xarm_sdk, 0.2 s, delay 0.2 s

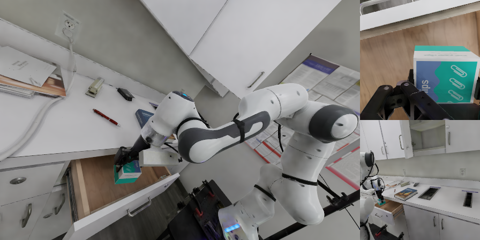R 431 415 -23, -2 2 -100, 26 97 2, 71. Camera 243 687 356, 46 -84 -29, -59 -53 60
arm.set_servo_cartesian([431.2, 414.8, -23.4, 179.1, -1.2, 164.8])
arm.set_gripper_position(685)

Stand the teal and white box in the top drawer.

arm.set_servo_cartesian([438.7, 418.2, -111.8, 180.1, -0.2, 164.6])
arm.set_gripper_position(296)
